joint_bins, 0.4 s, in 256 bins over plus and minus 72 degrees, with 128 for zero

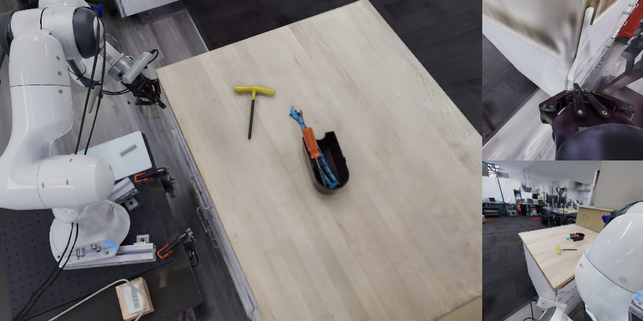R joints 71 58 3 -98 -46 114 -22, 283 424 -180, 49 -59 -64, -78 -62 -2, 0. Camera 250 -436 1014, 16 41 -90, 93 -38 0

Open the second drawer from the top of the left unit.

123 149 127 166 147 108 130 0
